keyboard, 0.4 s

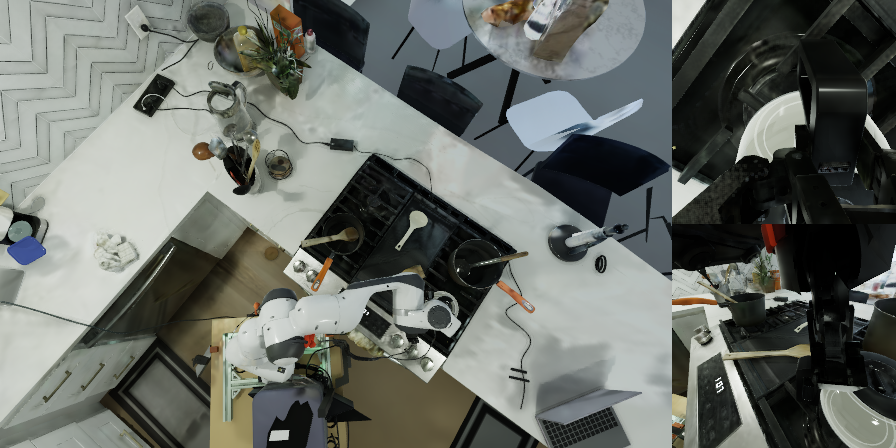R 364 1366 0, 18 98 6, -6 -5 100, 28. Camera 1491, 0 97 24, 100 0 0

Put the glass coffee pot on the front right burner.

> x28
